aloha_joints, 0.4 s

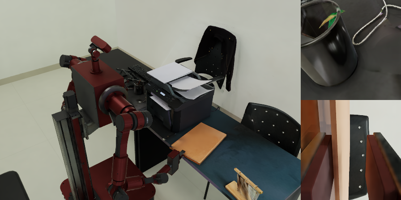R joints 73 -78 -84 -85 -34 -28 -46, 387 -356 21, 97 23 0, 0 0 100, 16. L joints -66 -83 114 -139 30 52 -8, 460 413 151, 92 -2 -40, -14 -95 -28, 92. Camera -544 -1269 1334, 48 67 -56, 81 -59 0
[-1.146, -1.449, 1.993, -2.424, 0.527, 0.911, -0.140, 1.00, 1.277, -1.369, -1.467, -1.486, -0.594, -0.497, -0.806, 0.18]

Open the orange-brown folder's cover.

[-1.146, -1.449, 1.993, -2.424, 0.527, 0.911, -0.140, 1.00, 1.281, -1.164, -1.594, -1.695, -0.368, -0.247, -0.321, 0.16]
